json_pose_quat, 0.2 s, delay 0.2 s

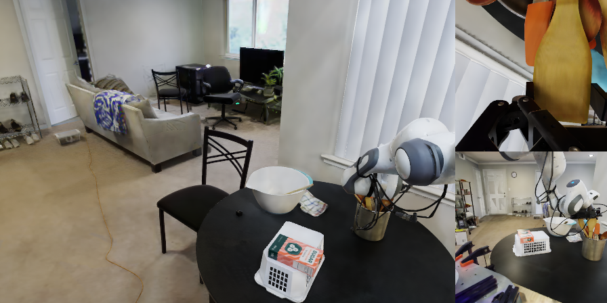R 813 -348 265, 66 -37 -65, 29 93 -23, 60. Camera -114 534 904, 87 -25 -41, -28 -96 -1
{"arm": {"position": [0.813, -0.348, 0.265], "rotation": [0.381, 0.092, 0.905, -0.165], "gripper": 0.060}}

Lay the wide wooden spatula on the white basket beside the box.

{"arm": {"position": [0.807, -0.344, 0.391], "rotation": [0.370, 0.087, 0.910, -0.164], "gripper": 0.020}}
